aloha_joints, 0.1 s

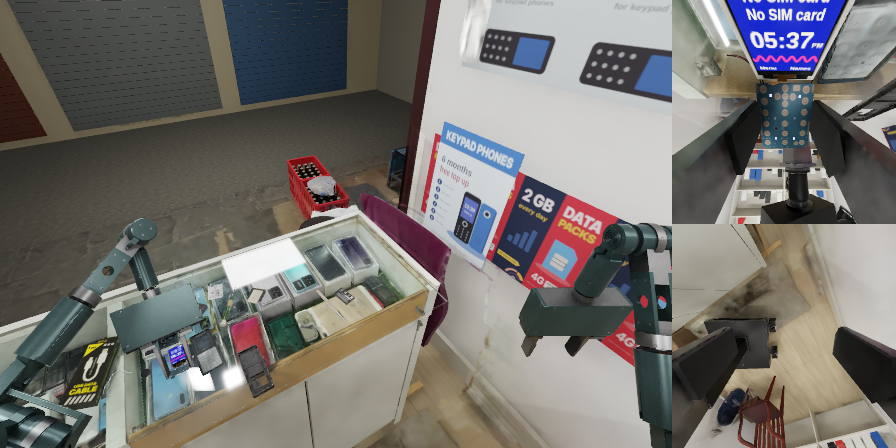R joints -71 72 101 -112 16 134 -5, 469 -430 102, -2 -2 -100, -1 -100 2, 80. L joints -122 -81 108 -75 -55 127 -64, 457 332 52, -57 -35 -75, 52 -85 0, 38. Torso joints 216. Base. Camera 103 -2 694, 80 1 -60, 0 -100 0
[-2.123, -1.422, 1.889, -1.305, -0.958, 2.224, -1.114, 0.48, -1.235, 1.263, 1.758, -1.957, 0.278, 2.345, -0.082, 1.00, 0.216, 0.000, 0.000, 0.000]

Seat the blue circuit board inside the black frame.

[-2.060, -1.451, 1.958, -1.507, -0.852, 2.188, -1.222, 0.40, -1.235, 1.263, 1.758, -1.957, 0.278, 2.345, -0.082, 1.00, 0.216, 0.000, 0.000, 0.001]
